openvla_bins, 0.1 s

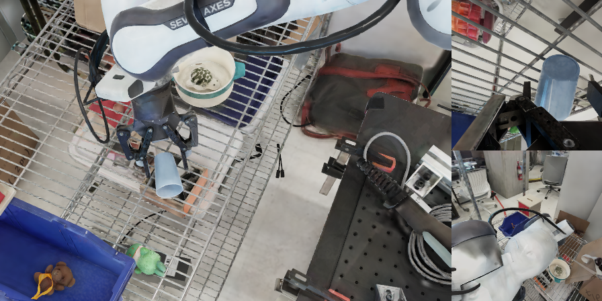R -109 32 906, 13 86 49, 97 -20 11, 65. Camera 848, 0 -46 -89

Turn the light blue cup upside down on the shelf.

128 128 128 128 128 128 188
